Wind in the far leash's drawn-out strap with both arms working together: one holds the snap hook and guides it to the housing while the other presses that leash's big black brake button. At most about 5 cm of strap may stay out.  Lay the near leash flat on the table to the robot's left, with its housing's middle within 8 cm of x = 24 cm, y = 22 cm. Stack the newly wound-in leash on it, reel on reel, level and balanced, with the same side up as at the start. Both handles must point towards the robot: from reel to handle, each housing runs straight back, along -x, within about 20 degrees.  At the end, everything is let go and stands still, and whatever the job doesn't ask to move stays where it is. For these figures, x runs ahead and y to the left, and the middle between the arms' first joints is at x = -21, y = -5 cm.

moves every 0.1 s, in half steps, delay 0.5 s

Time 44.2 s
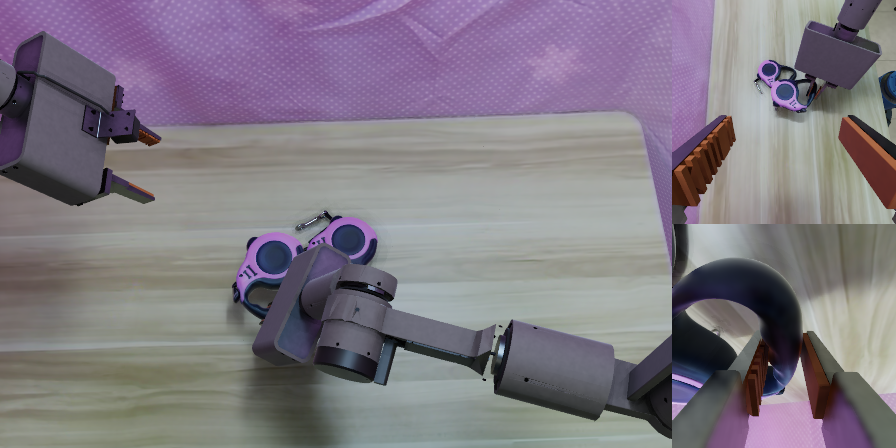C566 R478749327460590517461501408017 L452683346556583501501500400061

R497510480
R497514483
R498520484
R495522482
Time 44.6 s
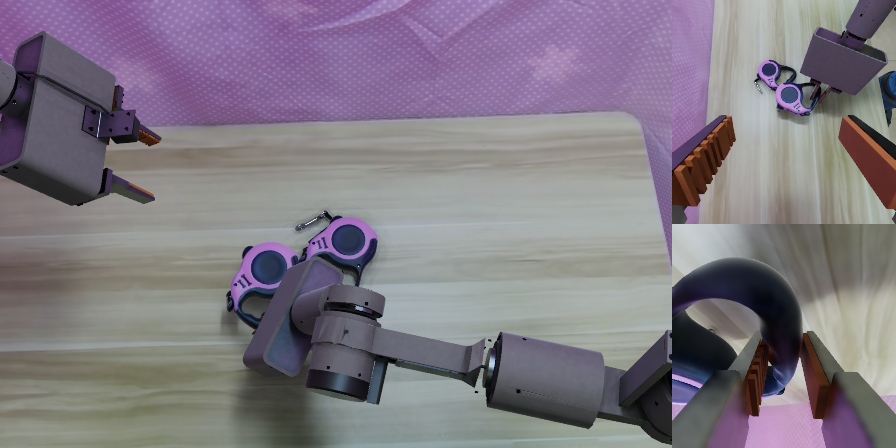C566 R476750324461590518460502408017 L452683346556583501501500400061

R495522482
R497520483
R498522487
R498526490
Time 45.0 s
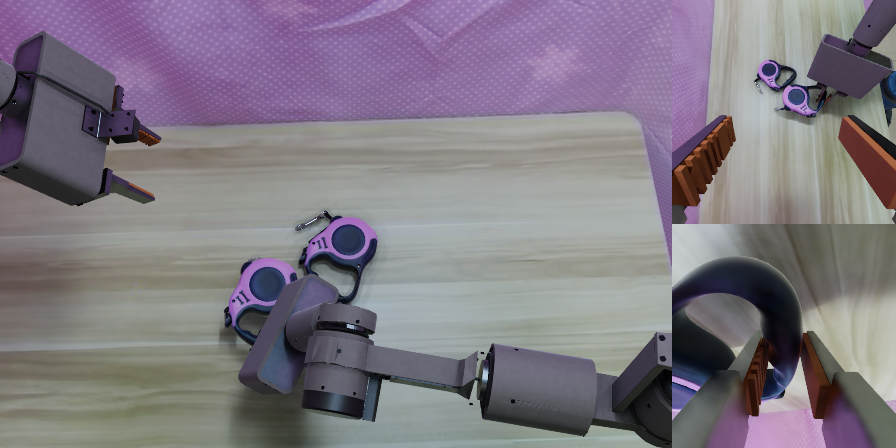C566 R475753320463591517459500409017 L452683346556583501501500400061

R498528490
R500518492
R499516496
R500518500
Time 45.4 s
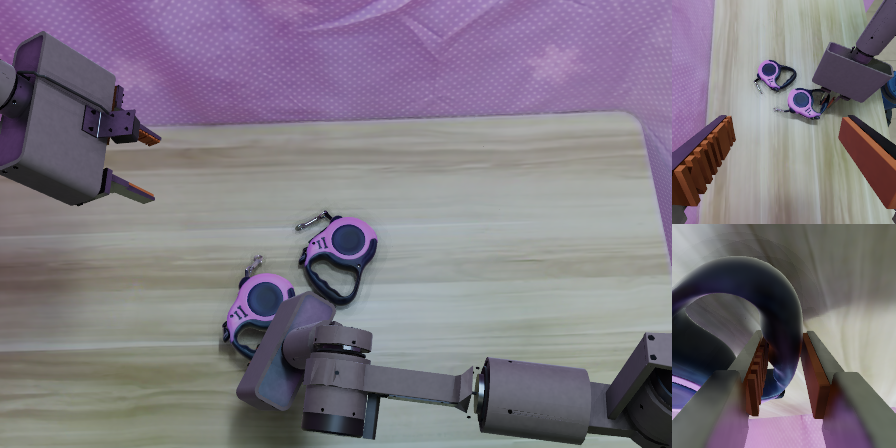C566 R474758316463591517459500409017 L452683346556583501501500400061

R500512500499500499518
R499504499499500499518
R500500500500500500508
R500500500
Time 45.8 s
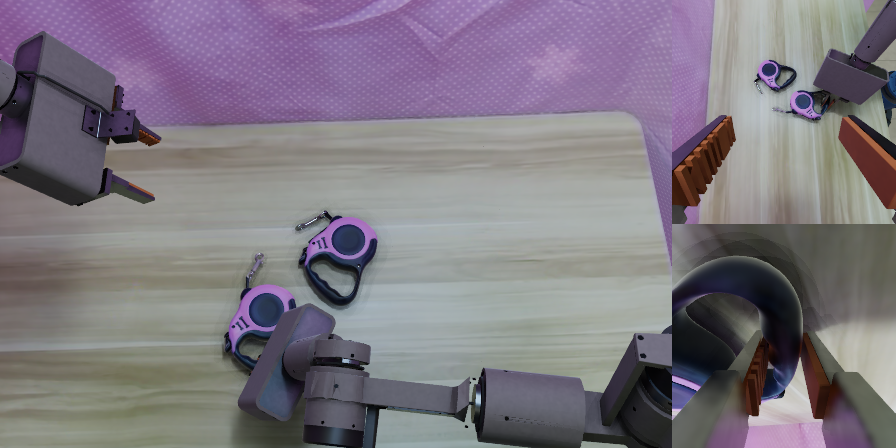C566 R474763314463591517459500409017 L452683346556583501501500400061

hold
hold
R511474494
R521448490
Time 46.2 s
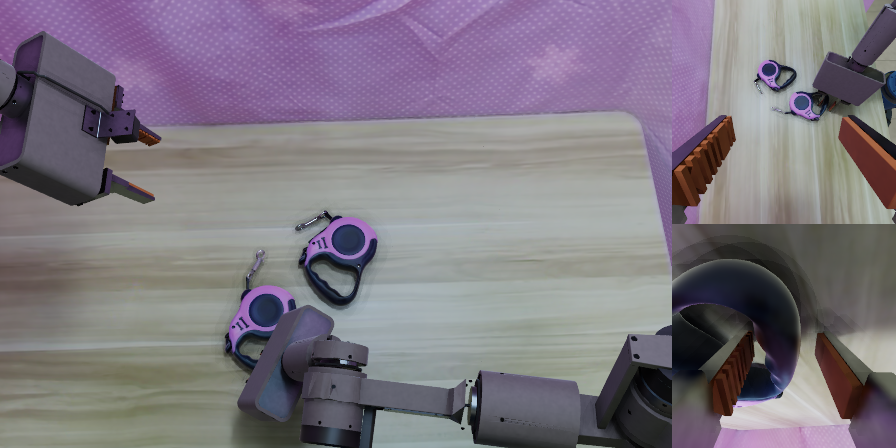C566 R474765314463591517459500409035 L452683346556583501501500400061

R527438492
R528436494
R517464497
R506490503
hold
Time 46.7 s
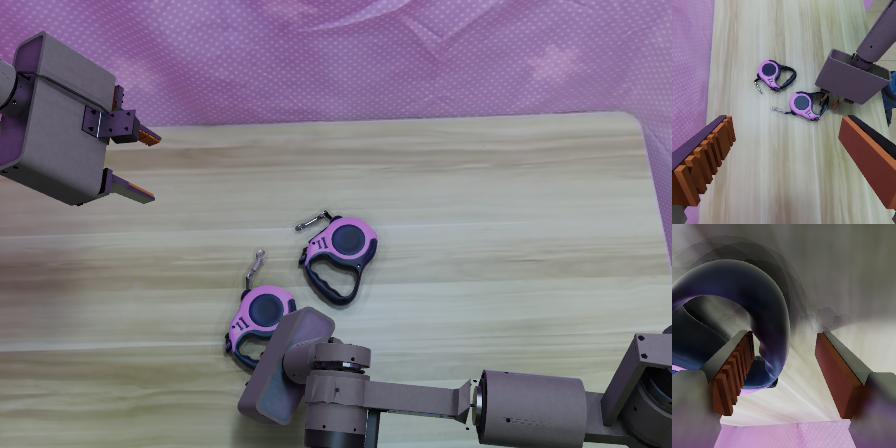C566 R475761312463591517459500409035 L452683346556583501501500400061

hold
R501500501518458493500
R500500500535414484500
R500500500539406482500
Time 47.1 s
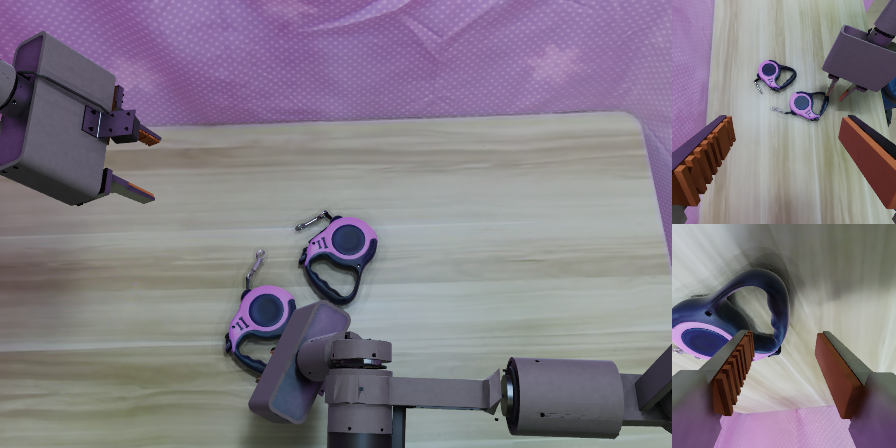C566 R479751311463591517459500409035 L452683346556583501501500400061

R500500500539406482500
R500500500538406484500
R500500500536406482500
R501500501539406482500
R501500501539406482500
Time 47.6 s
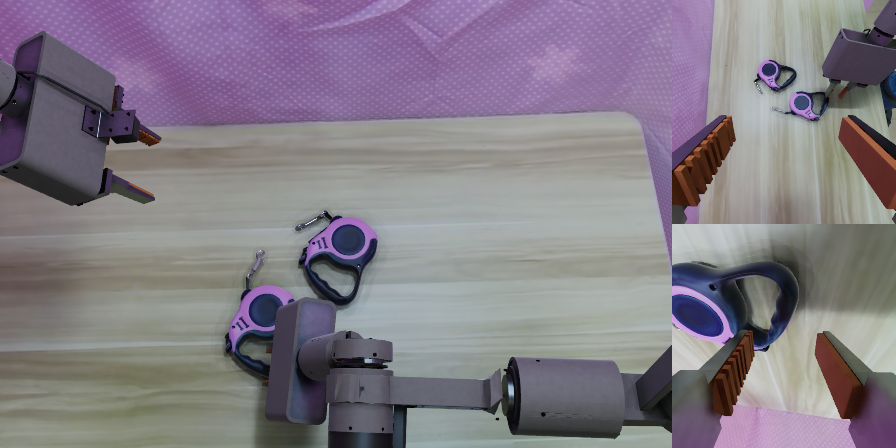C566 R479751311463591517501519402035 L452683346556583501501500400061

R500500500539404482500
R500500500538406484500
R500500500538406484500
R500500500539406482500
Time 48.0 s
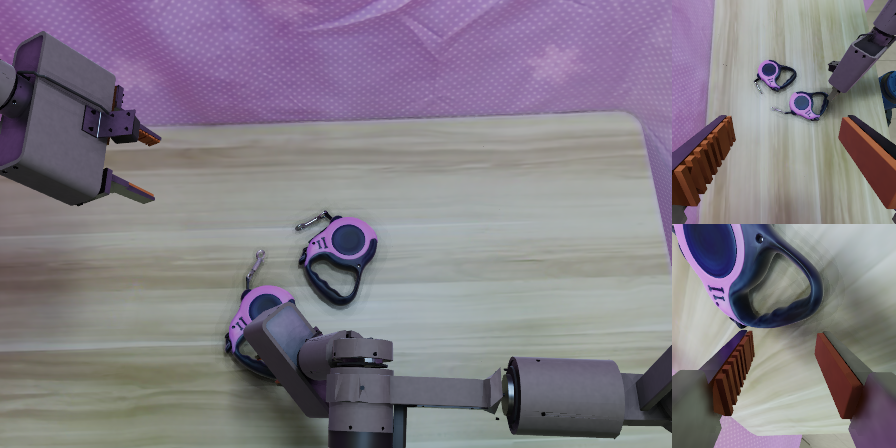C566 R479751311463591517568539438035 L452683346556583501501500400061

R500500503539406482500
R500500500539406482500
R499490507528444497500
R497480514517482511500
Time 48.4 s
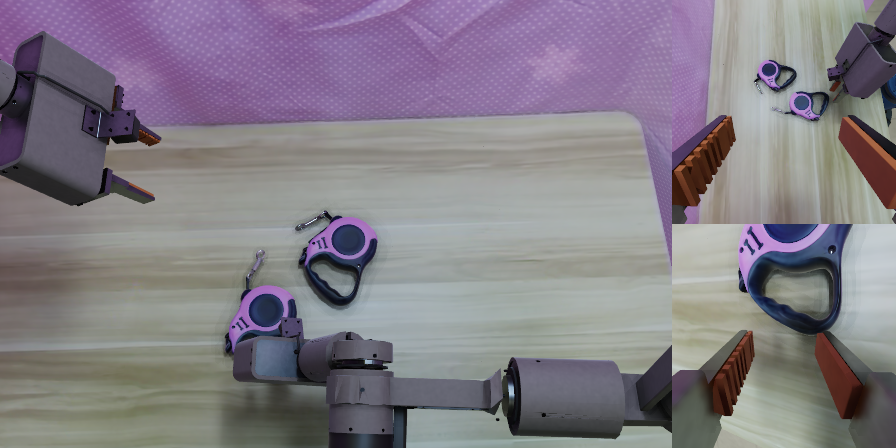C566 R479751311463591517593535514035 L452683346556583501501500400061

R499470524520488517509
R498464528524486521509
R499464533526486522509
R501464531524484521506
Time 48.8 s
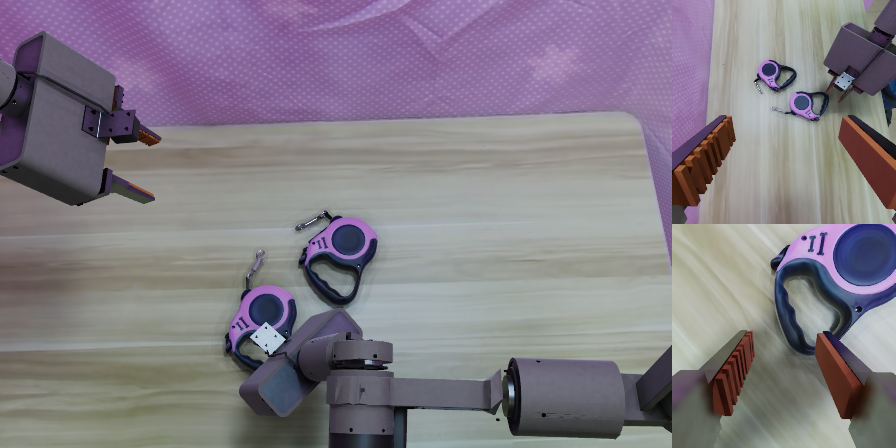C566 R479751311462591518563512576035 L452683346556583501501500400061

R500468525520488519506
R499474521517490517500
R500488511509494508500
R501498504
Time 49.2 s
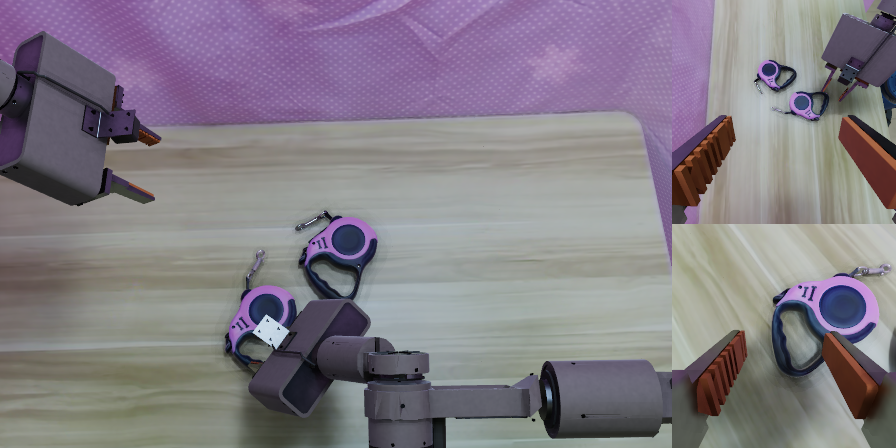C566 R478744316448581527553506585046 L452683346556583501501500400061

hold
hold
R499510496501500501493
R496520490501498504493
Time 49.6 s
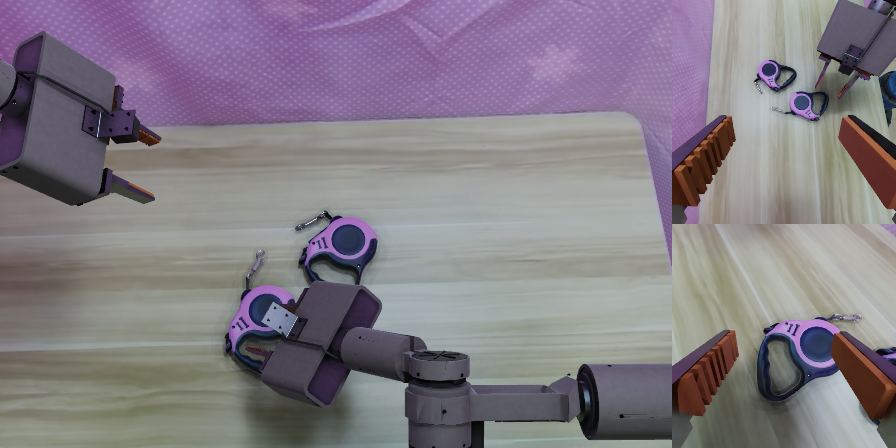C566 R478738320436570532544500590054 L452683346556583501501500400061

R494526489503496506500
R496526490503496506500
R498518493
R497518492501498504490
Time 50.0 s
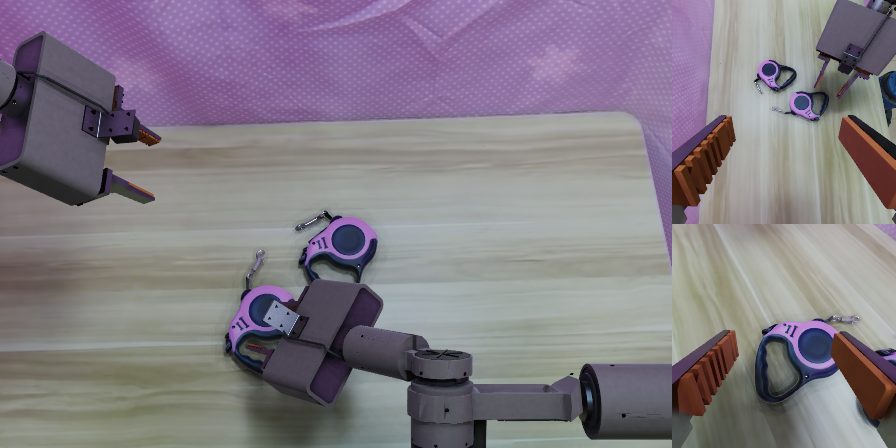C566 R478739321435569532544500590052 L452683346556583501501500400061

R496522490503498506490
R497526489503498506500
R494526489503496506500
R494526489501496504500
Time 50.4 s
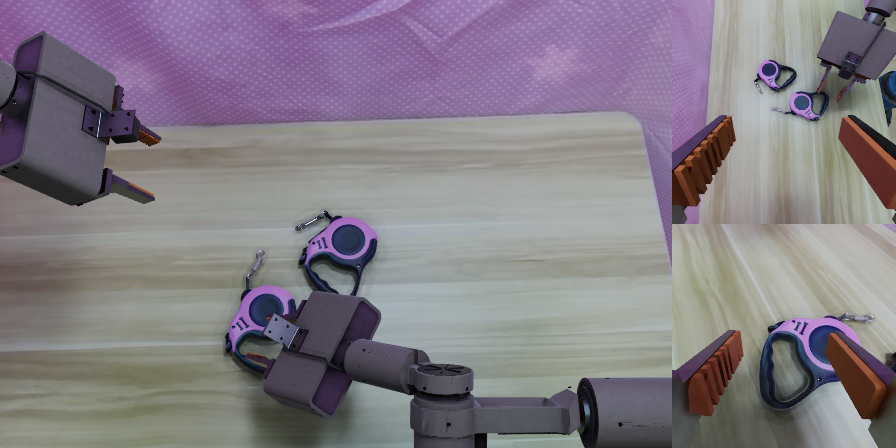C566 R477743319432566532542500591048 L452683346556583501501500400061

R496522490501498504500
R496524493501498504495
R496526493501498504495
R496528493500498506500
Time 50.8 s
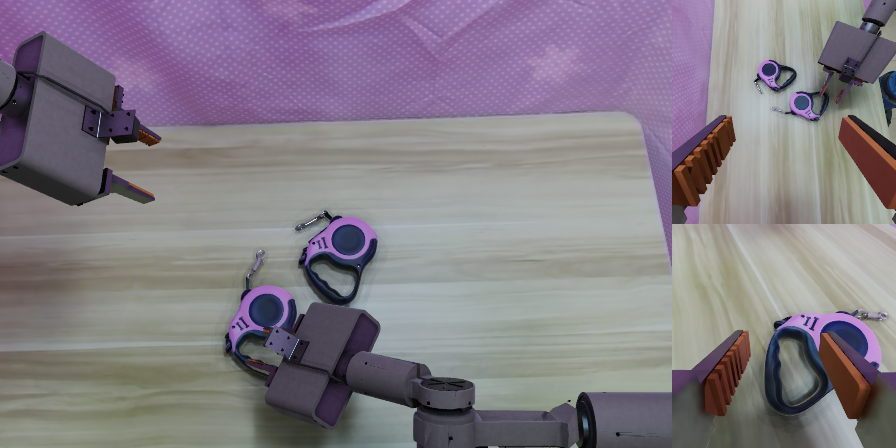C566 R475748316429563532540499591039 L452683346556583501501500400061

R497518497
R497518500501500501500
R496524501503500503500
R496524499
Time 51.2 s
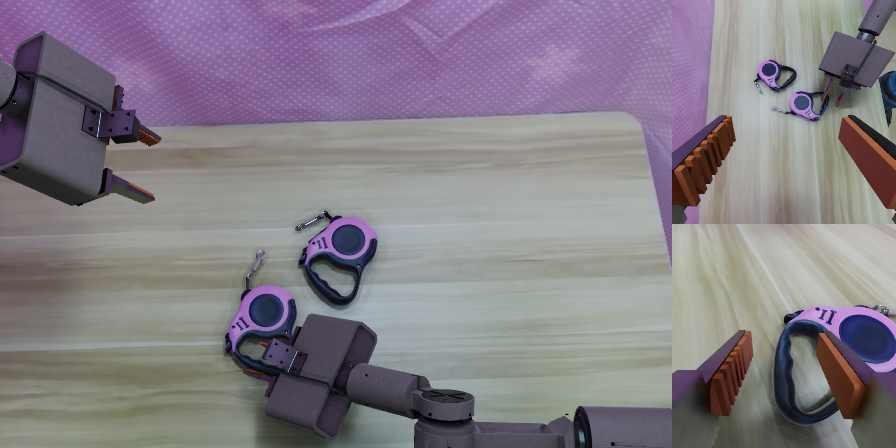C566 R474753314426560531538500592036 L452683346556583501501500400061

R494522500
R494524503500500503500
R496522501
R497512500501500501465
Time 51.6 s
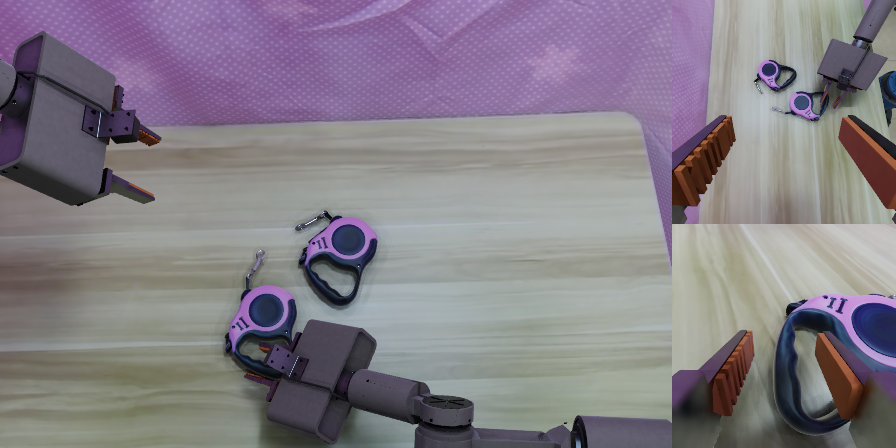C566 R474757314425558531538500592035 L452683346556583501501500400061

R499502499501500501465
R500500500500500500483
R500500500500500500483
R500500500500500500483
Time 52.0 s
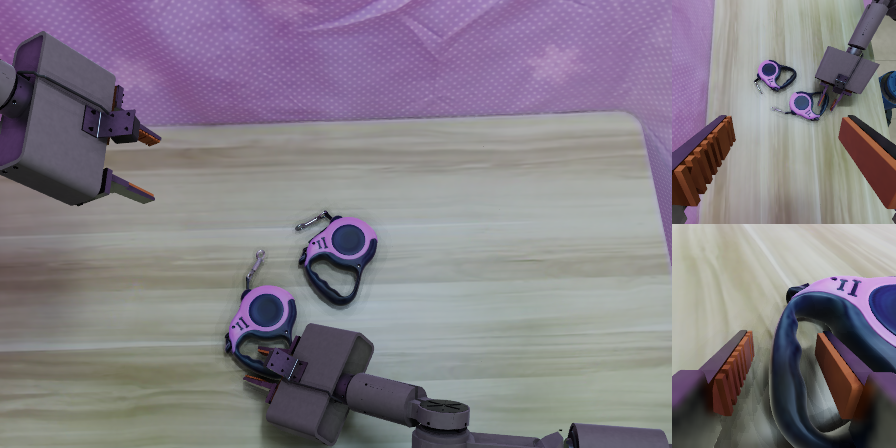C566 R473763315424557531538500592035 L452683346556583501501500400061

R492480503
R483460506
R475442509
R469432512
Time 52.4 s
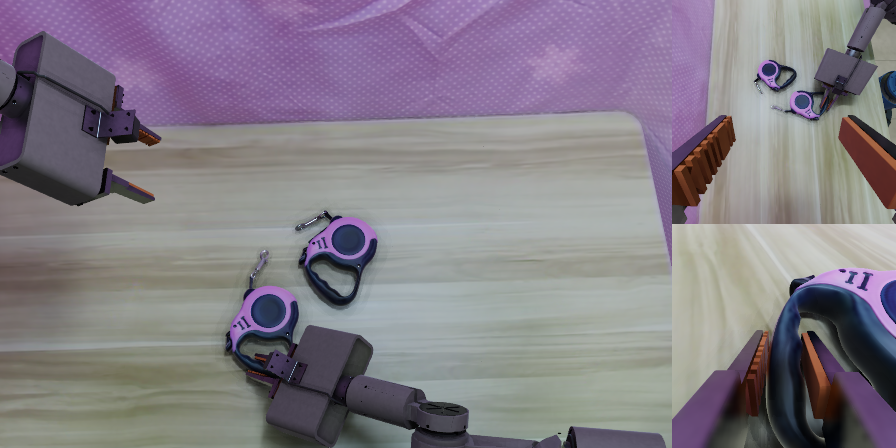C566 R473763315424556532538499592018 L452683346556583501501500400061

R472438509
R476448508
R487472504
R496492501
hold
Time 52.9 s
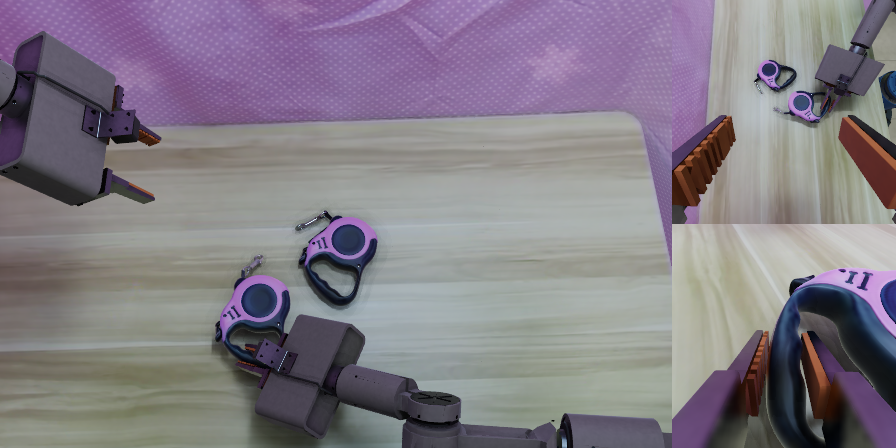C566 R469755316424557532539500592018 L452683346556583501501500400061

hold
hold
R493500510503498503490
R489500520506498506490
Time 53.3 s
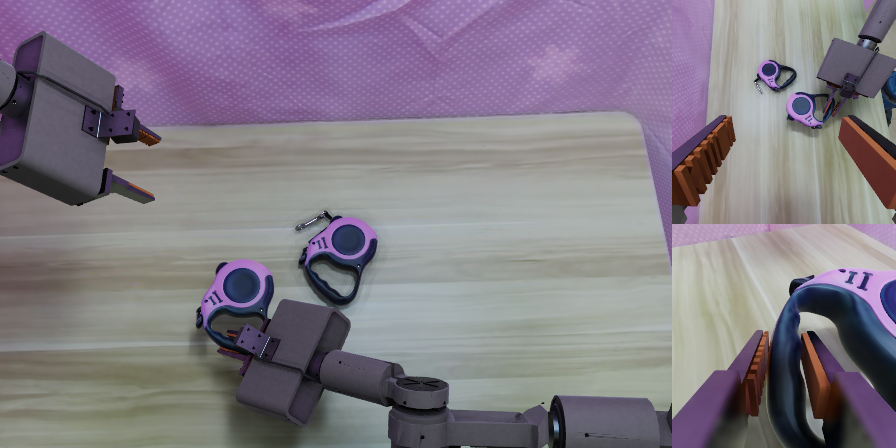C566 R465746318424556532538500592018 L452683346556583501501500400061

R488500524504498507490
R488502524504498507490
R489502526506498506490
R492500517
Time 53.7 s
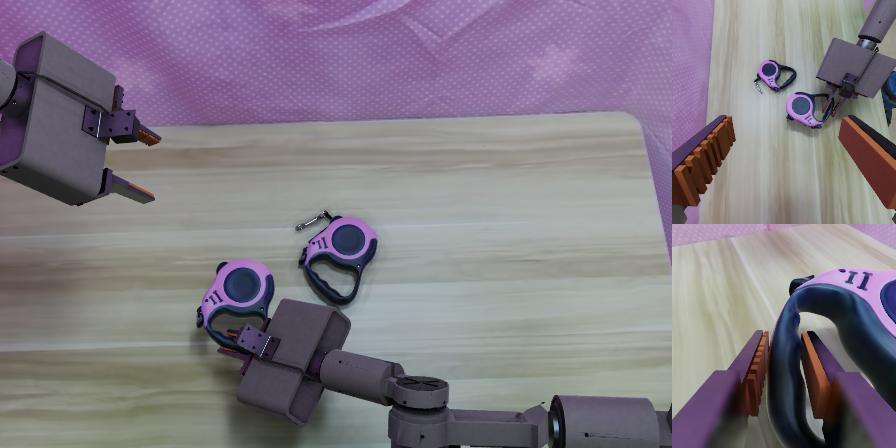C566 R465746318423556532538500592018 L452683346556583501501500400061

R490500516501500504490
R486502520503498506490
R485502524504498504490
R485502524503498506490
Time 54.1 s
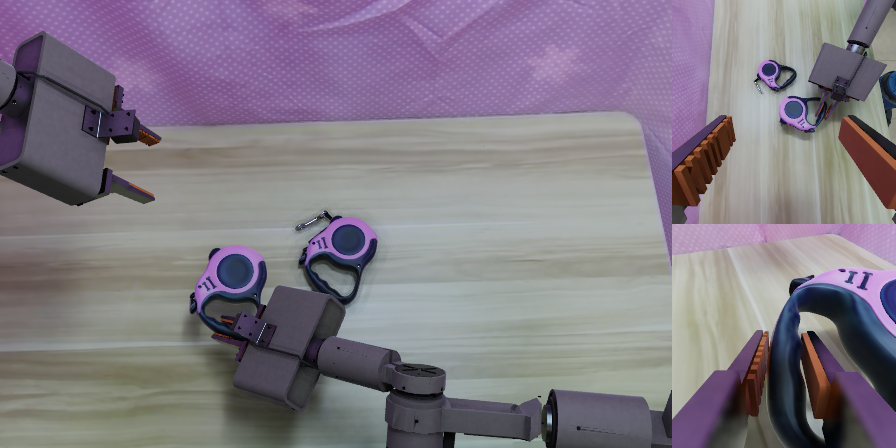C566 R463747323420551533537498593018 L452683346556583501501500400061

R485502521503496506490
R485502521503498506490
R483500523504498507490
R490500513
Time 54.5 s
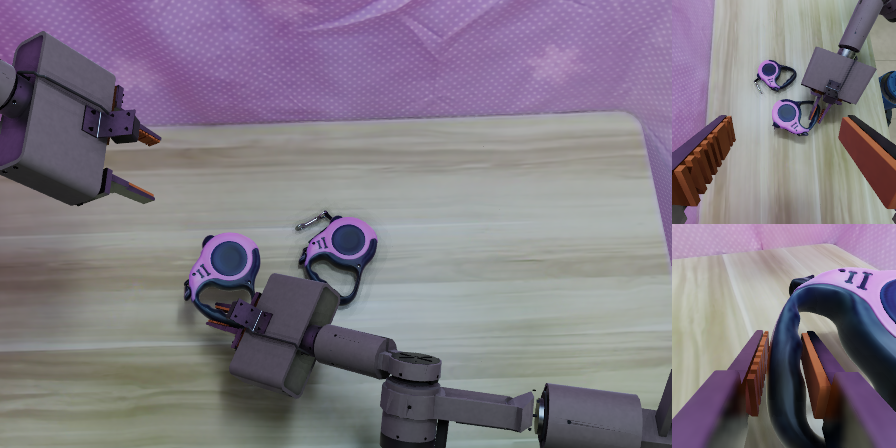C566 R460747328419548533536496593018 L452683346556583501501500400061

R489506495497500497490
R483510483494500492490
R481510479494500492490
R483510481494500492490
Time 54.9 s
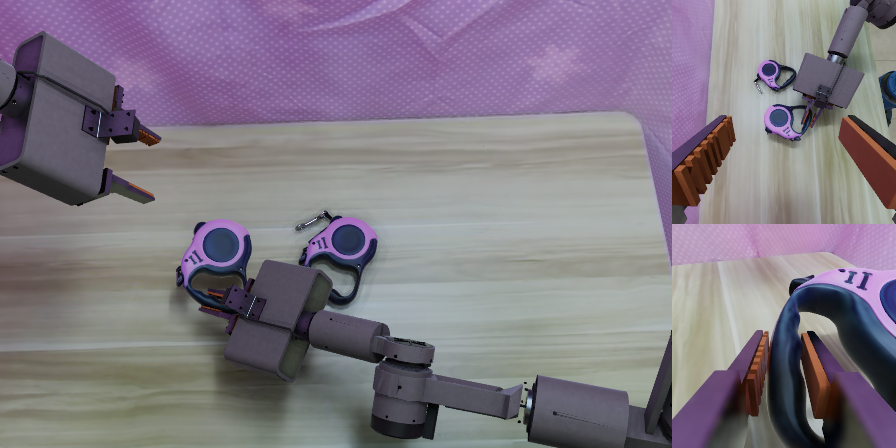C566 R457747333416543533534495594018 L452683346556583501501500400061

R481510479494498492490
R484506485496498496490
R487510488496500496490
R488520486497500494490
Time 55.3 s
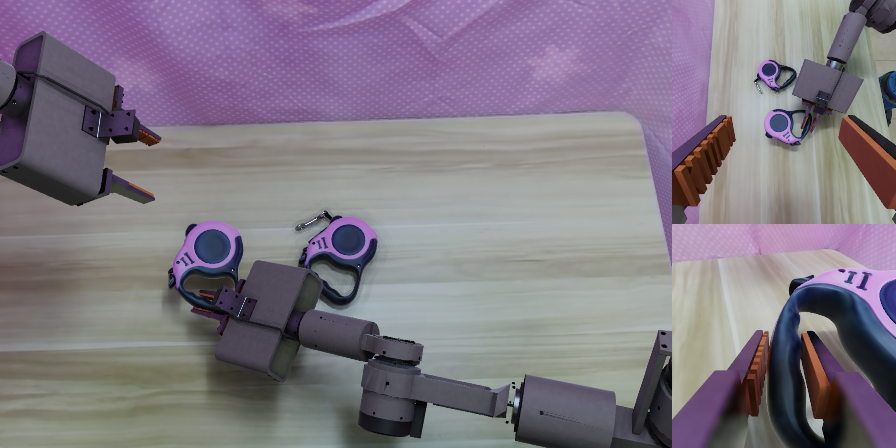C566 R455749332417545532534496594018 L452683346556583501501500400061

R488522483496500496490
R488522483496502496490
R487518482497500494490
R491510489
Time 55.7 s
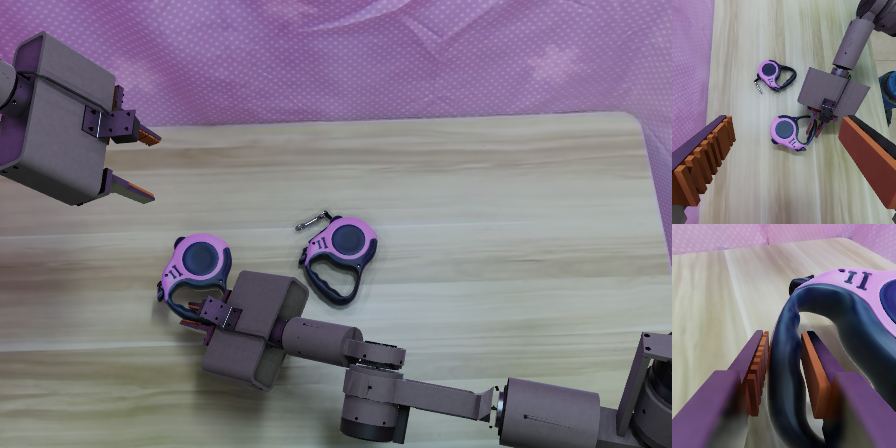C566 R451750328419550529533498594018 L452683346556583501501500400061

R494514492
R494524492
R493526490
R494518492
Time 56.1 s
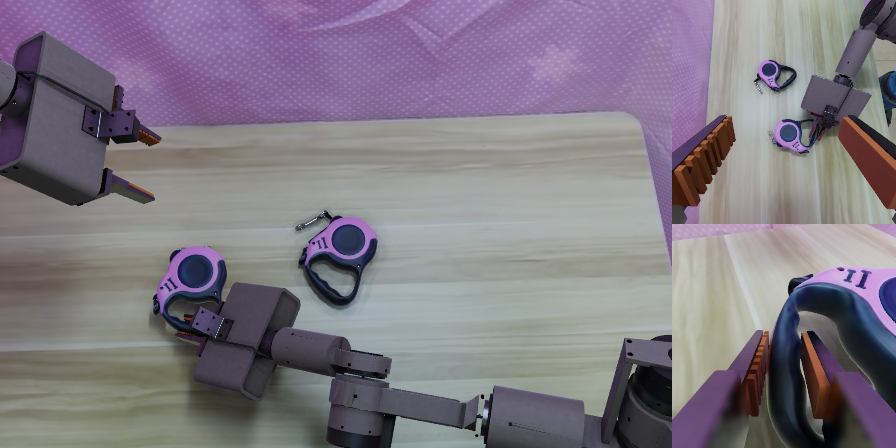C566 R449756325421555528533499594018 L452683346556583501501500400061

R496518496
R499520499
R499512499500500500516
R500502500500500500516
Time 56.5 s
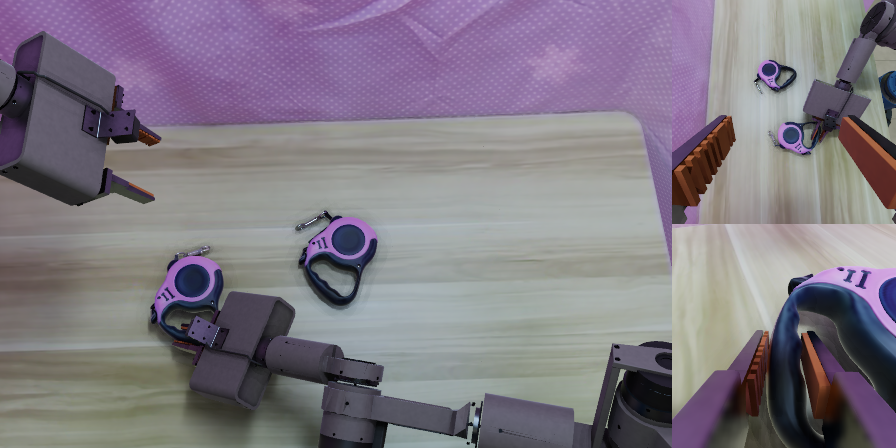C566 R448759323422556528533499594018 L452683346556583501501500400061

R500500500500500500507
hold
hold
hold
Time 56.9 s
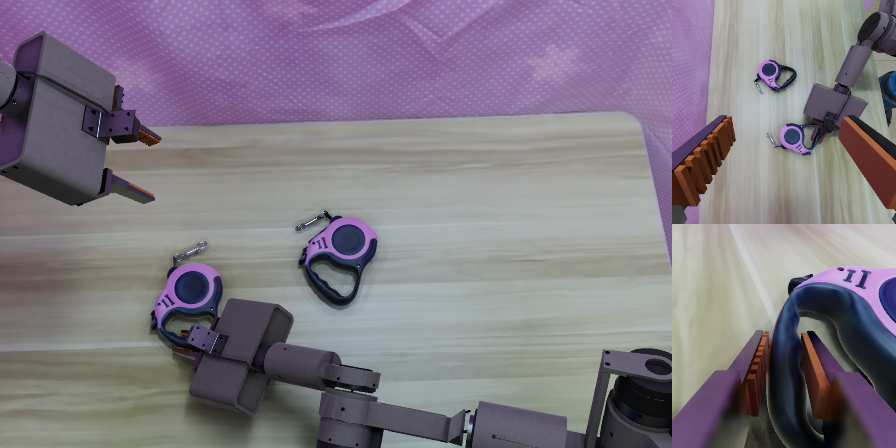C566 R447763323422556528533499594022 L452683346556583501501500400061

R508476497
R517452494
R528434499499504496500
R537424499497508494500
R538434504497510489514
R540450508495514485514
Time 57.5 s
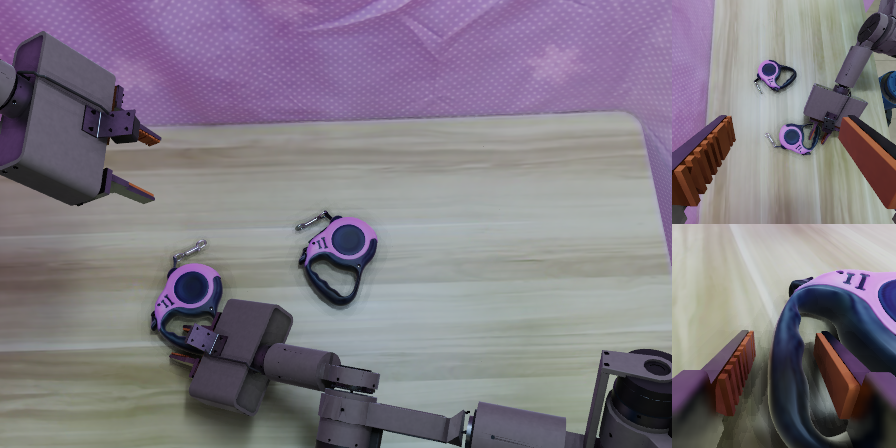C566 R447763323422556528533499594034 L452683346556583501501500400061

R535458506496516487513
R530462507496514487509
R517478505498506493500
R506492503
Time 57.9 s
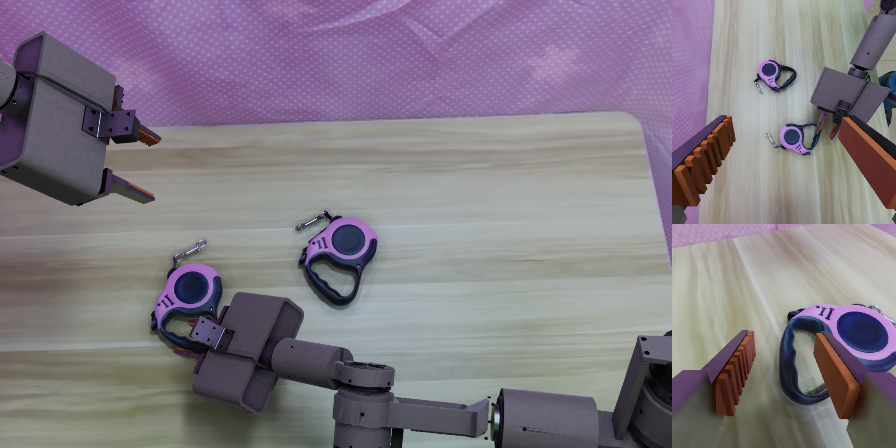C566 R452748321425559529536500593039 L452683346556583501501500400061

hold
hold
hold
R512502511499502499500
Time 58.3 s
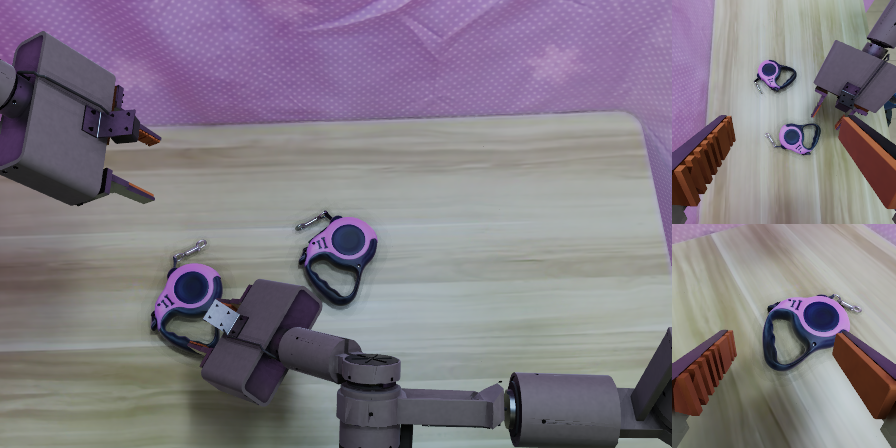C566 R460740322434567534546500589056 L452683346556583501501500400061

R542506535500504497500
R580508564499506496500
R612506583499510496500
R630498590499512496500
R637492582497512497500
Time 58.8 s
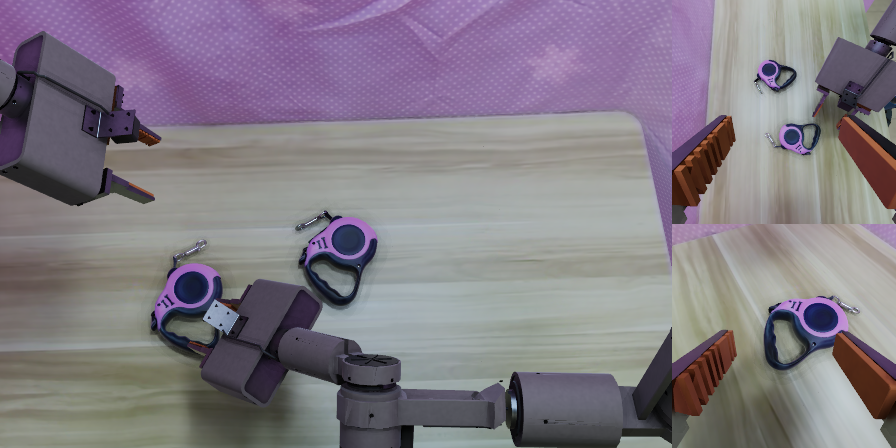C566 R460740322434567534546500589056 L452683346556583501501500400061

R626486568497512500500
R601486550500510500500
R563490530500506500500
R524496512
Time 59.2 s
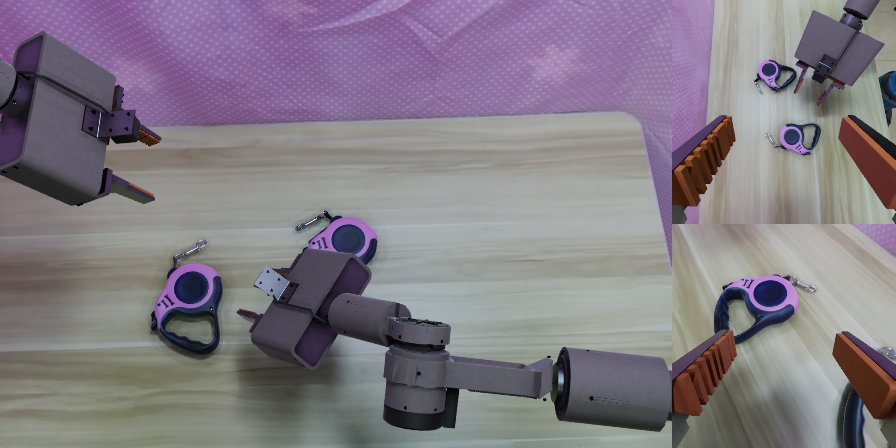C566 R478741335438569537550499587056 L452683346556583501501500400061

R506500503
hold
hold
hold
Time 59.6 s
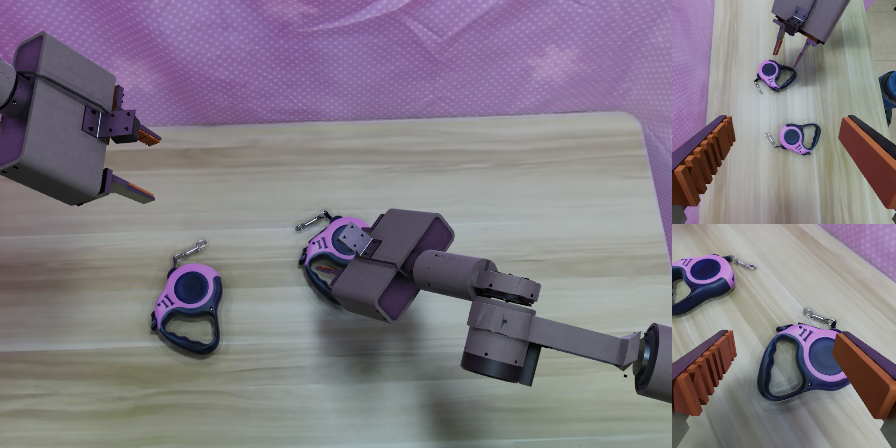C566 R499739347441570540555500583056 L452683346556583501501500400061

hold
R496510496503502503492
R490520493504504504492
R490526490504502504500
R490524490503502506500
R491516492
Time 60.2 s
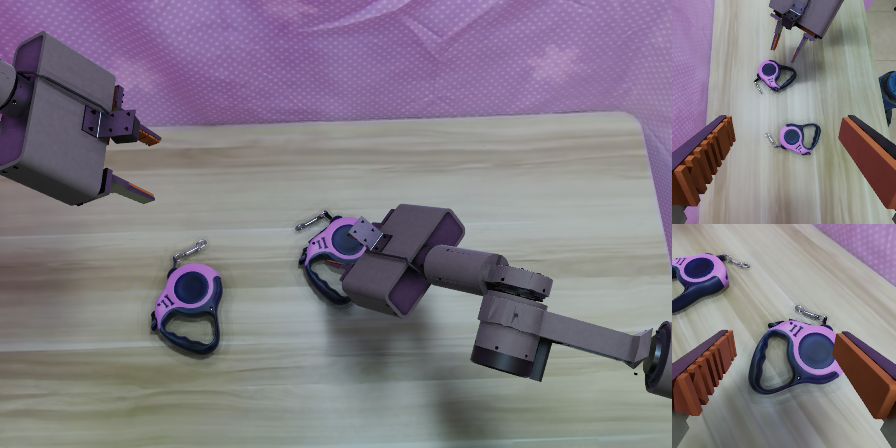C566 R503738348441570540556500583056 L452683346556583501501500400061

R493518493503502503489
R490522493504504504489
R488526489
R488526489501502504500
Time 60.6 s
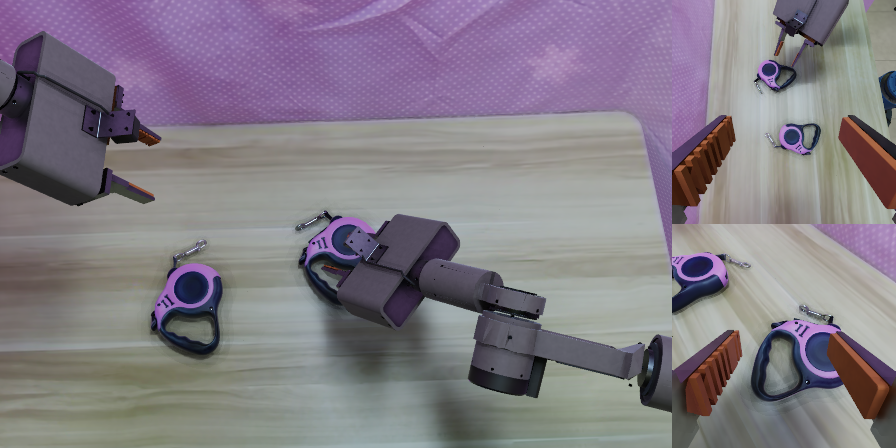C566 R501742347439567543558499582050 L452683346556583501501500400061

R487524490503502506500
R489522492504502504500
R490524493504502504495
R490526493501502504495
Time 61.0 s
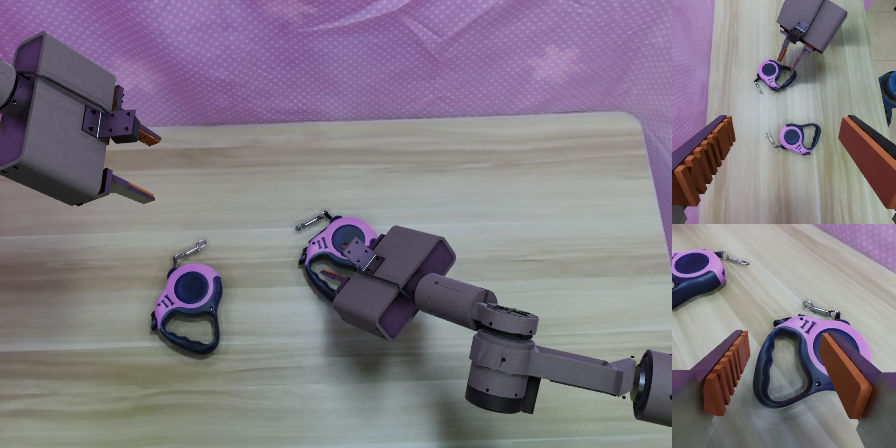C566 R500746346439564546560499580040 L452683346556583501501500400061

R490526493501502504500
R493518496
R496520499503500503500
R494526500
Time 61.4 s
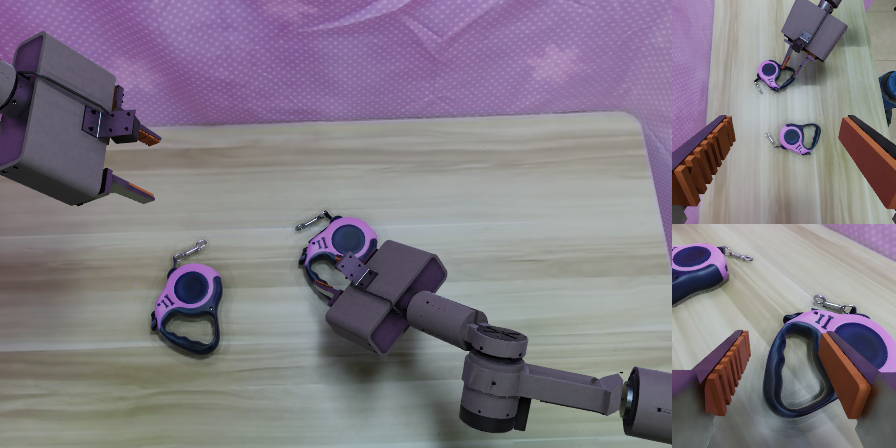C566 R497750344438561549561499579040 L452683346556583501501500400061

R494524500
R493522502501500501500
R494526503501500504500
R496524501
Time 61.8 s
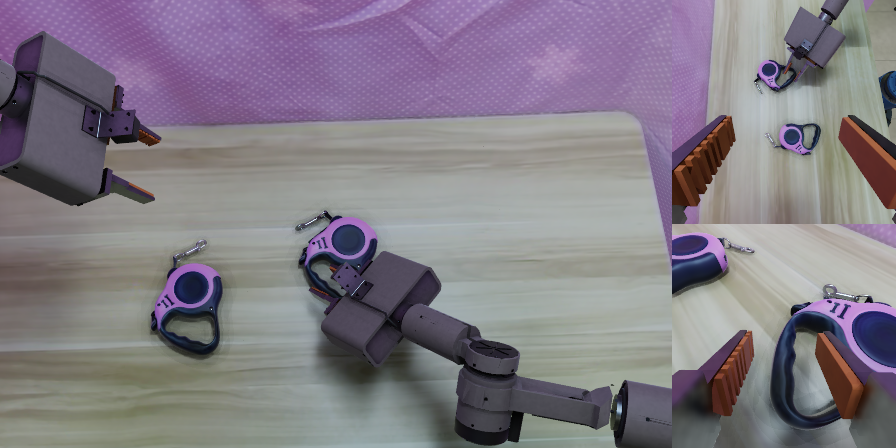C566 R496756343437559550562500578036 L452683346556583501501500400061

R497512500501500501465
R497502500500500500465
R500500500500500500483
R500500500500500500483
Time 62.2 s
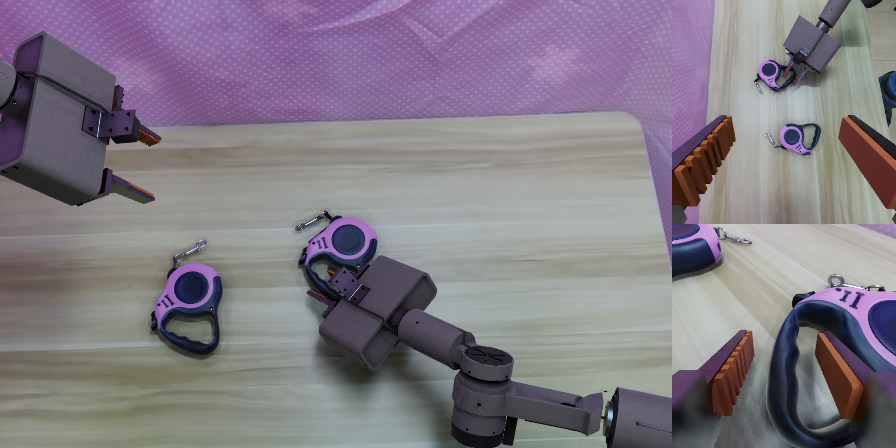C566 R495761344436557551562499578036 L452683346556583501501500400061

R500500500500500500483
R492480503
R483460506
R472442509
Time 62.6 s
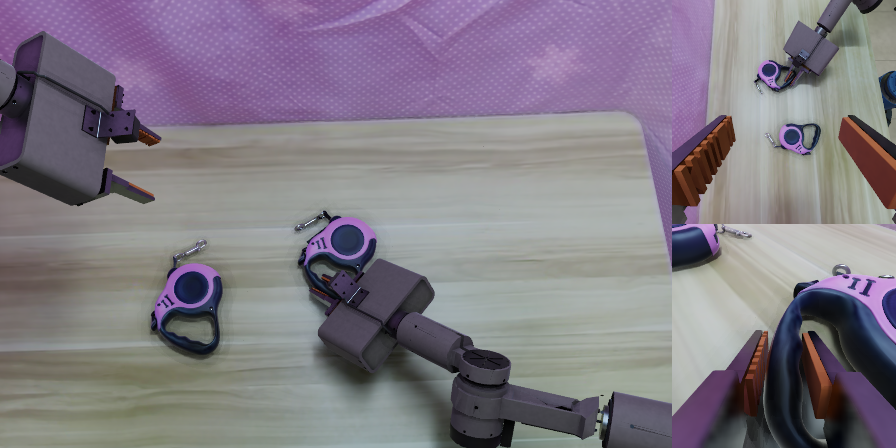C566 R494763344435556552562499579019 L452683346556583501501500400061

R468432510
R472438509
R478448509
R487472504
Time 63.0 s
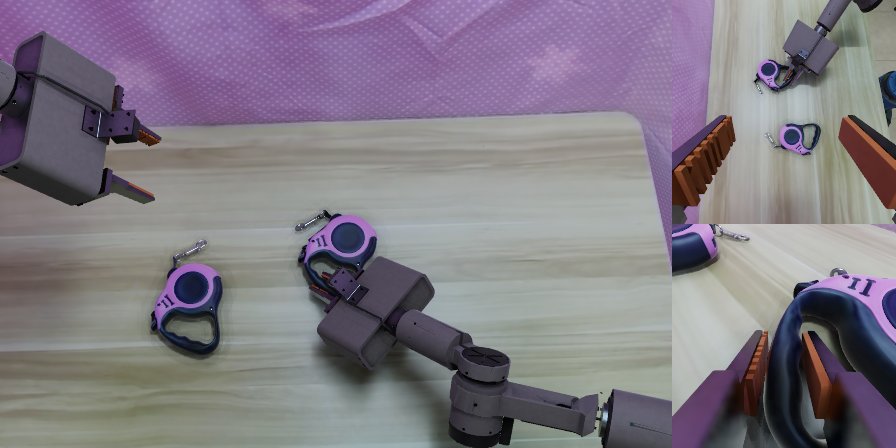C566 R494762344436556552563500578019 L452683346556583501501500400061

R494490500
hold
hold
hold
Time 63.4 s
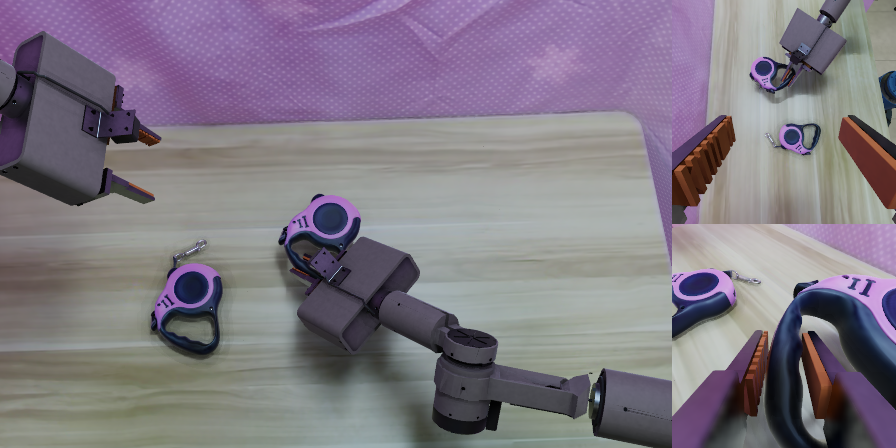C566 R487748346435556551562500578018 L452683346556583501501500400061

hold
hold
hold
hold
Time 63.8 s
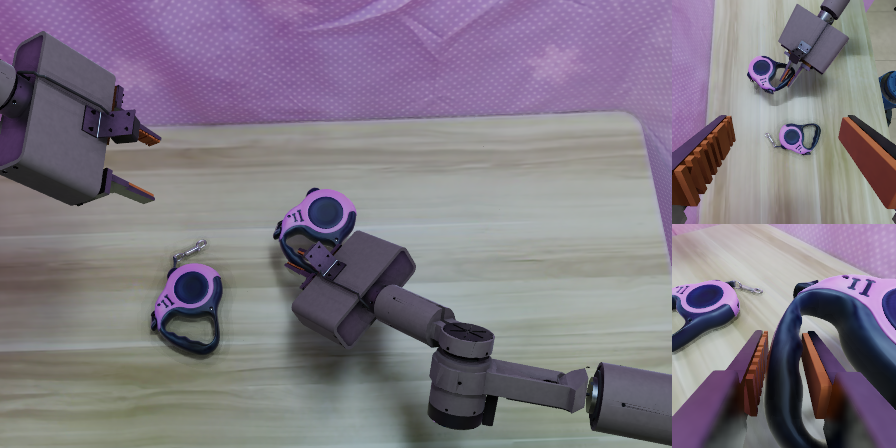C566 R486746347435556551562500578018 L452683346556583501501500400061

hold
hold
R489500497501498501490
R477500492503494503490
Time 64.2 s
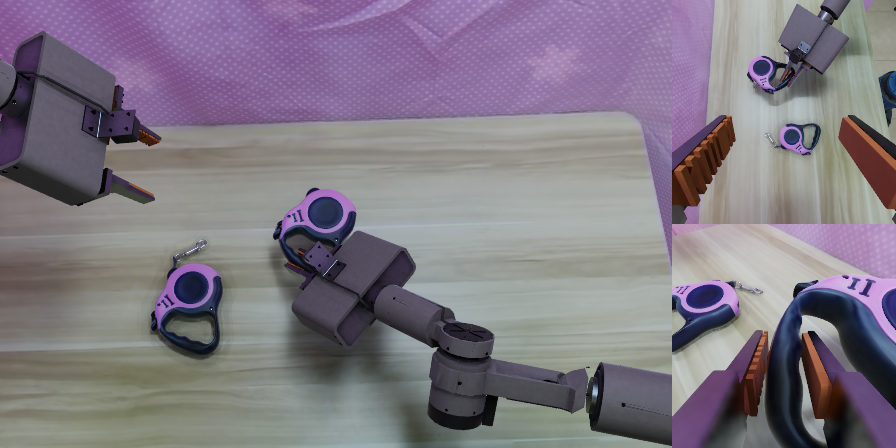C566 R486746347435556551562500578018 L452683346556583501501500400061

R472500489503490503490
R473502491503492503490
R473500491504492504490
R481500493503494503490
R483500495501496501490
R477500492503494503490
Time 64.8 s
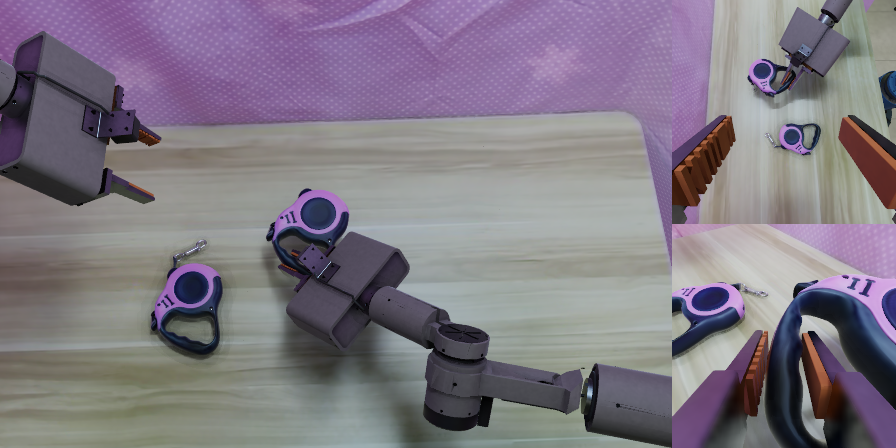C566 R483746346433555550560499580018 L452683346556583501501500400061

R472500489503492506490
R472500489501490504490
R472500489503490503490
R473500491503492503490
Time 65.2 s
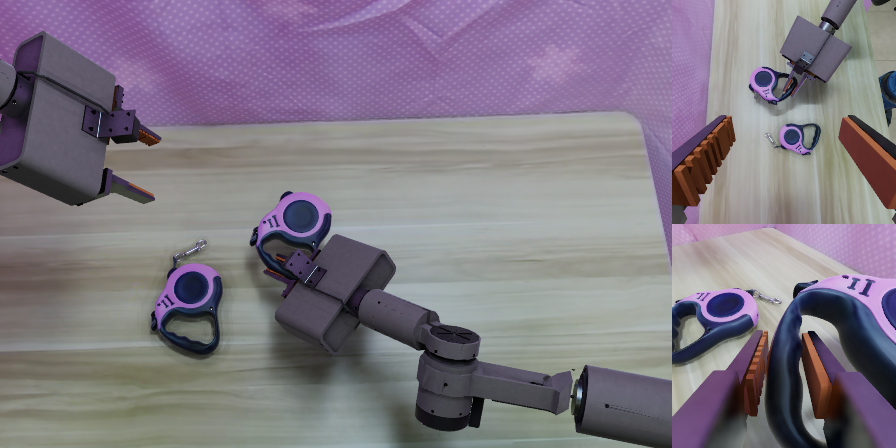C566 R479746344430552548556498583018 L452683346556583501501500400061

R472500489504492504490
R473500491504492504490
R474500489503492503490
R473500488501492504490
